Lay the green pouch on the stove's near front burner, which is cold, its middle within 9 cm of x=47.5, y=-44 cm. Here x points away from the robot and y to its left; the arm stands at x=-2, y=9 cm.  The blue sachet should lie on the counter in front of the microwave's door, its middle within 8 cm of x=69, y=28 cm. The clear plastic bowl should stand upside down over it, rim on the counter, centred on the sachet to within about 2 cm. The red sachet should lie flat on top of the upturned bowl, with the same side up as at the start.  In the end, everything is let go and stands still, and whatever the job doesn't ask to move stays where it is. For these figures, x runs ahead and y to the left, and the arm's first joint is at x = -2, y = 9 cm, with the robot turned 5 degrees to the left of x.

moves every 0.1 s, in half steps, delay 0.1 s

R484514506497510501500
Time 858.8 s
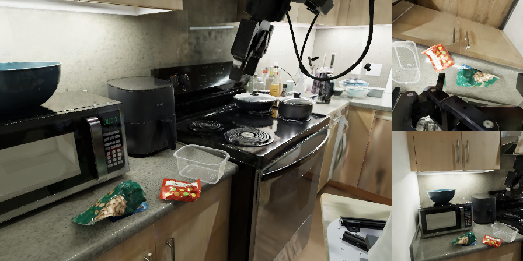C520 R521519378478597512454501411088e649459328

R468526510493520500500
R446544518491532499500
R430556524488540500500
R436548523489536498500
R431548527489538498500
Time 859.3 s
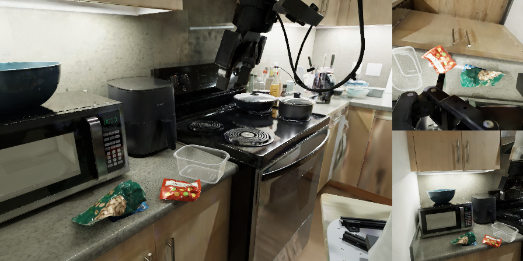C520 R515525379479597511442497419088e642455330

R425546528489542498500
R430536524489538498500
R426542524489540498500
R421544528488542500500
R430538524491538499500
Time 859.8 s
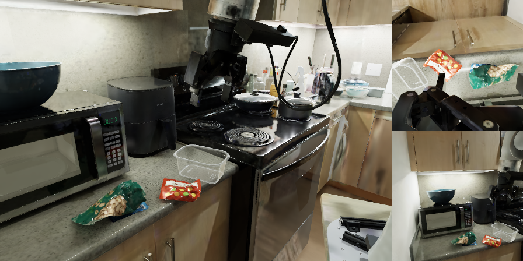C520 R505535383482598510425493435088e626448333

R426544527489540498500
R422546526489542498500
R428540523489538498500
R424544527489540498500
R420548530489542498500
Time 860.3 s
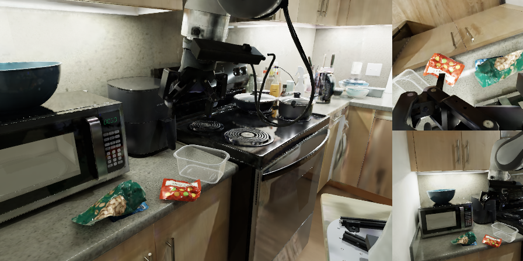C520 R494543386485599508411490455088e610445339

R428540528492538497500
R424546530494540498500
R420548532495542497500
R429542531495536497500
R426546531495538497500
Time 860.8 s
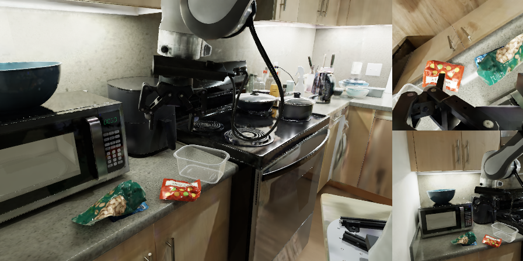C520 R482552390488599505403489478088e595445348

R421548535495542497500
R430542532497538498500
R423546532495540497500
R420550532495542497500
R429542531495536497500
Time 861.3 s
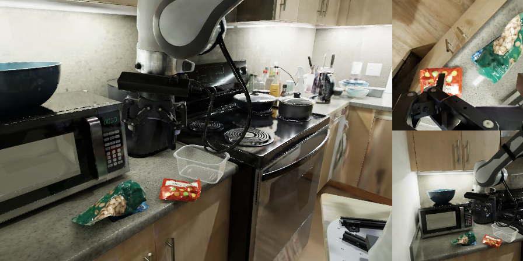C520 R471561394491600504400491502088e582449357

R425548528496538495500
R422552529496542495500
R432544526497538493500
R432550526497540493500
R430554529496542491500
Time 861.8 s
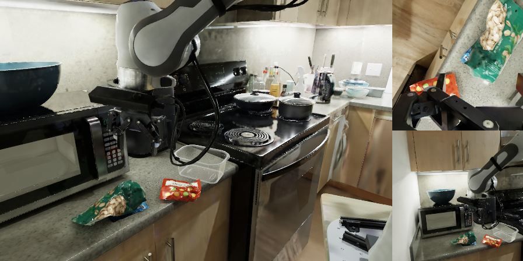C520 R459570398492600502404492526088e569456365

R438546527498536492500
R437554529498538492500
R437558529498540492500
R445554527498538492500
R452552524499534490500
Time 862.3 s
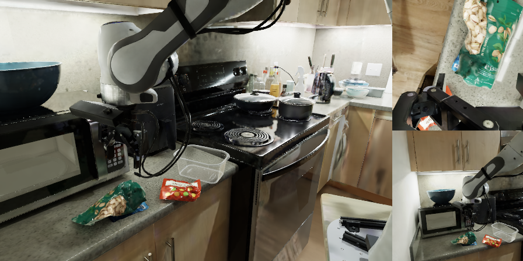C520 R449580401495600500413496549088e557465370

R461548520501530491500
R469540516500526493500
R475532513502524494500
R481524512502520494500
R487518509502514494500
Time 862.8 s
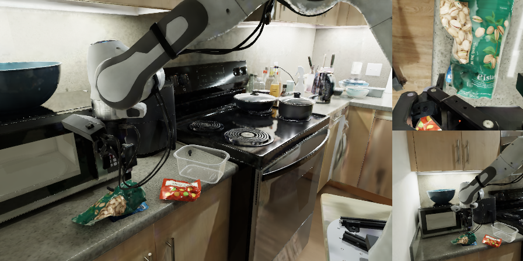C520 R443590403497600499422499563088e549474373

R493516507502510494500
R496514507500508496500
R498516506500506496500
R498516506500506496500
R497510505502506497500
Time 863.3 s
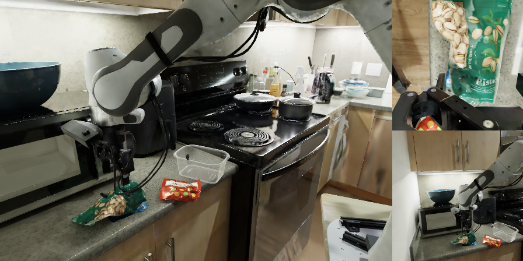C520 R442593404499600499425500566088e547477373

R495504504
R495500504
R495498504
R497496505
R498498503
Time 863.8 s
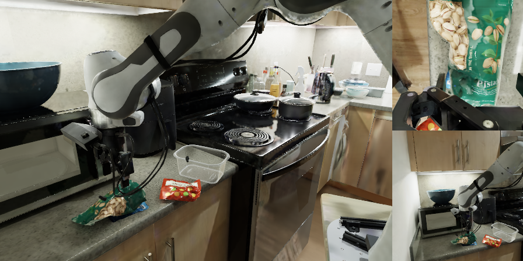C520 R442595404499600499426500567088e546478373

hold
hold
hold
hold
hold
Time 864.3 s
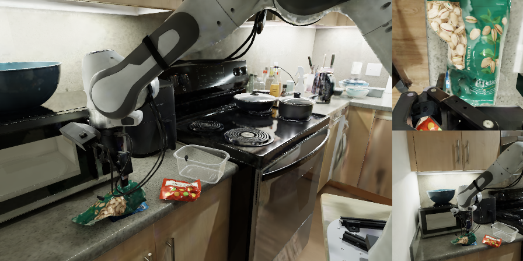C520 R442594404500600500427500568088e546478373

hold
R500508500
R499518502
R497532501500502500500
R496544502
R493554503
R491560504
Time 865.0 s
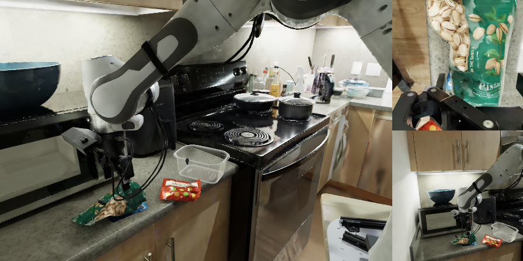C520 R443599404502600499427502569088e544480373

R489558502
R489552502
R489542502
R488532504
R488522504
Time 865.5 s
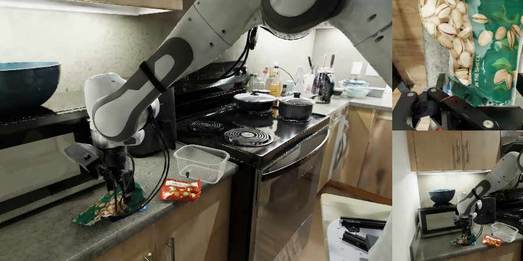C520 R443608404502600499427502569088e542485374

R488518504
R491510504
R491506504
R491500504501500506460
R491496504501500506460
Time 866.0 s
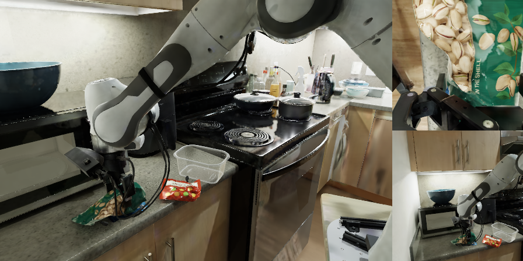C520 R443611404502600499427502569087e541486375

R491492504501500506460
R493488503502500504460
R493488503502500504460
R496488502502500504460
R499488502501500503460
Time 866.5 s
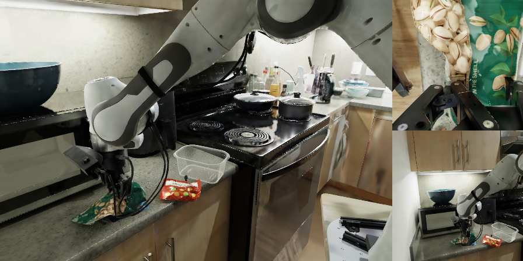C520 R442610404501600499428502569044e541486375

R500488500501500503460
R500480500501500503465
R500470500501500503465
R500452500501500503465
R503434499
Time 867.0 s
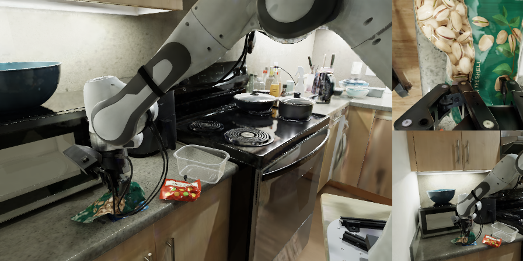C520 R441609405501600499428501569035e541486374

R507412497
R509394496
R510392495
R513394491
R512424489
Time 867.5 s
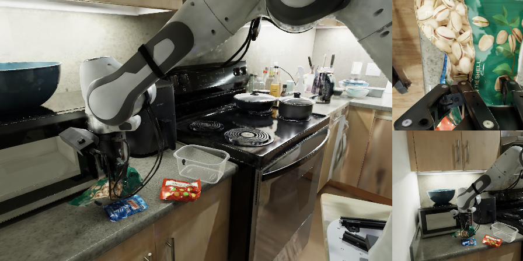C520 R440596406500600501428500569035e544481373

R511454486
R511478486
R511490486
R510492488
R511490490
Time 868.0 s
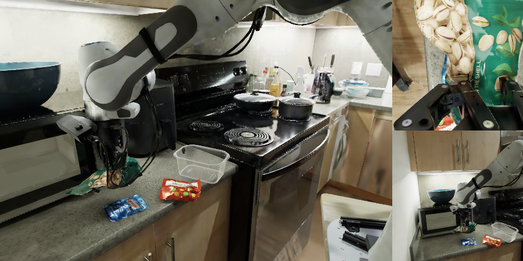C520 R440590406500600501428500569035e546478372

R510490492
R508490495
R507492497
R503496499
hold
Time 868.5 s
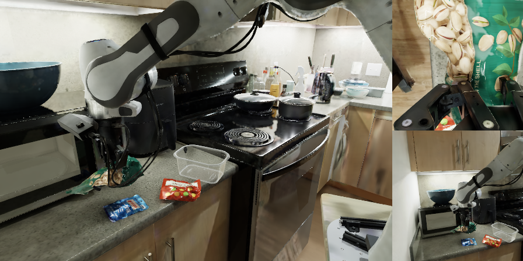C520 R442588404501600500428501569035e547476372

R498504503
R495504504
R495504504
R493502503
R493504503
R494504501
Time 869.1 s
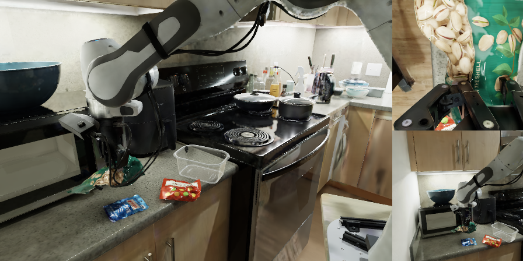C520 R442588404500600500427501569035e547476372

R496504500
R496504500
R496504500
R496504500
R497504501
R497504501
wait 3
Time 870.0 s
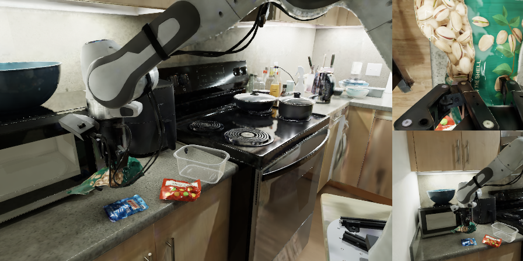C520 R442589404500600499427500569035e547476372

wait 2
R509484513
R520470524
R540462542
R559456556
R566460549
R579466550
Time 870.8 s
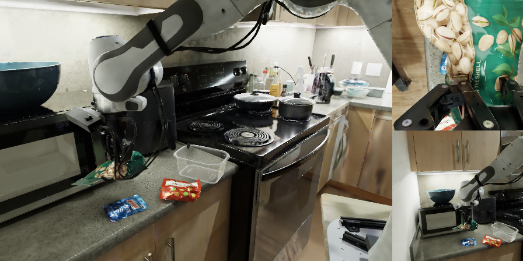C520 R444586411499600500428499569035e549474374

R586474547
R593478552
R576482536
R576484541
R577484544
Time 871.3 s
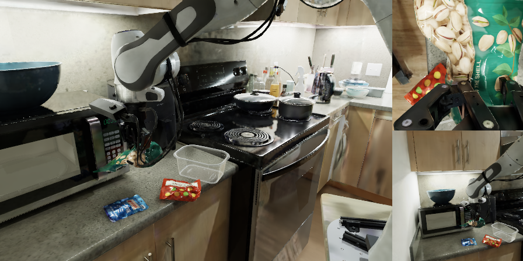C520 R455583422500600499428500569035e555470376

R586486552
R571486540
R575486543
R577488544
R584488551
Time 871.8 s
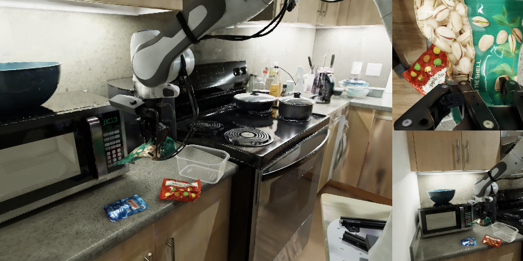C520 R465583433500600499427501569035e559467378

R570488539
R573488541
R574488544
R581488551
R568488538
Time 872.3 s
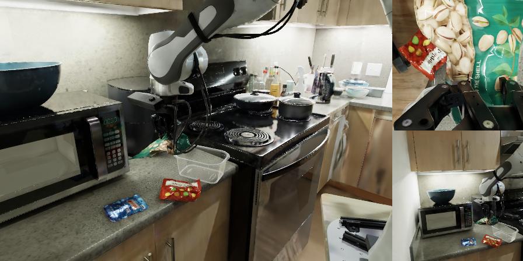C520 R475583443500600499427501569035e563465380

R571488540
R573488541
R578488549
R566488537
R569488541
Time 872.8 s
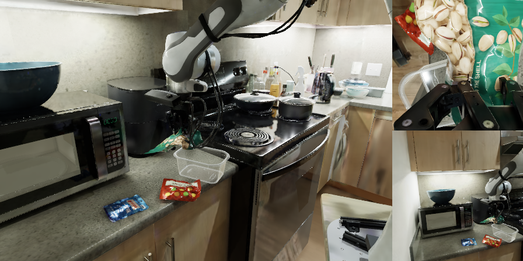C520 R486583454500600499427501569035e567464383

R570488542
R576488548
R565488536
R567488540
R568488543
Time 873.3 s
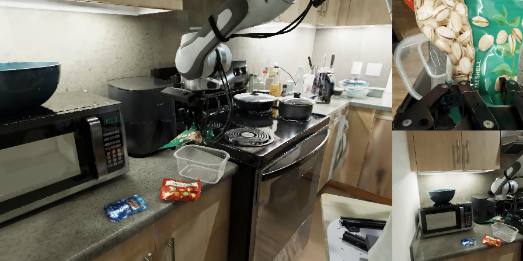C520 R497583464500600499427501569035e570464386

R573488549
R561488538
R563488542
R563488547
R567488554
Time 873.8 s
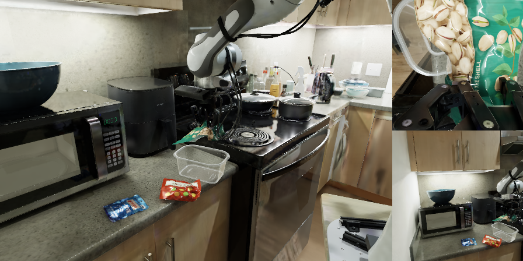C520 R508583474500600499427501569035e573464388

R555488544
R556490550
R557492552
R563494561
R551498551
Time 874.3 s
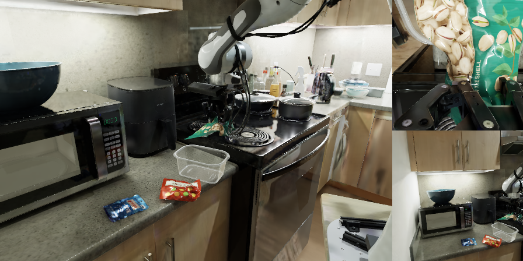C520 R518581483499600500427499569035e576464391

R554500553
R555500556
R563500561
R552498549
R555498551
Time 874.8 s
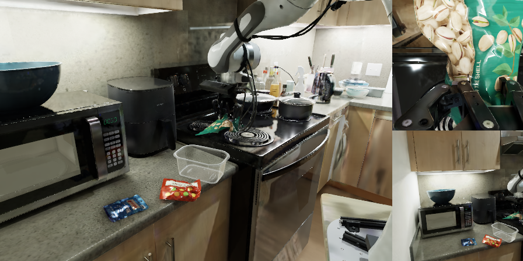C520 R529581494499600501428498569035e578466395

R556498554
R562498563
R549498550
R554500553
R555502556
